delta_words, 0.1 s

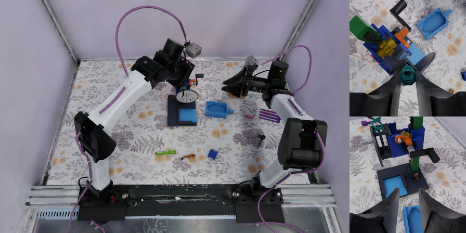R 205 722 579, -95 8 31, 31 0 95, 29. L 33 678 564, 51 67 53, 72 0 -69, 21. Camera 958, 0 86 51, 100 0 0

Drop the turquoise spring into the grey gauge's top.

R right 0 tipaway 0 open 1 L down 10 away 1 tipnear 1 tipleft 1 close 11
